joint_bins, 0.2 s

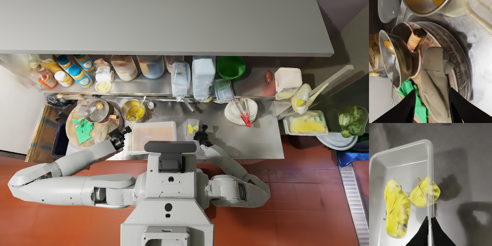R joints 8 -45 38 114 -73 -10 -39, 425 -159 64, 68 19 -70, -8 -94 -34, 3. L joints 24 91 -71 -131 48 53 -39, 384 441 213, 61 37 -70, -56 -42 -71, 37. Camera 28 -48 1410, 33 0 -94, 0 -100 0

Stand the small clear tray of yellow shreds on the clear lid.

129 115 118 151 119 107 127 0 128 128 128 128 128 128 128 107
